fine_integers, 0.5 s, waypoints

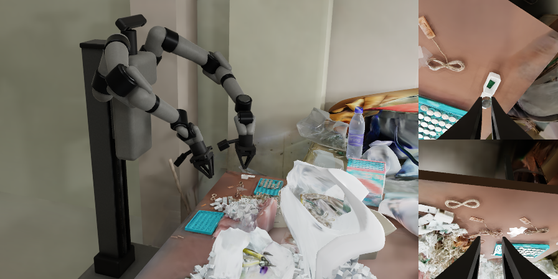R 351 -90 75, 42 5 -91, -10 99 0, 21. L 436 69 58, -1 -1 -100, -47 89 0, 9. Camera 927 -1648 819, -33 88 -34, 94 35 0
35119,-8995,7500,-1419,27063,332,2070,43629,6866,5843,7490,-30359,29,887

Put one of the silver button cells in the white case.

35119,-8999,7498,-1406,27073,321,2200,42571,7112,5062,5780,-30792,90,329
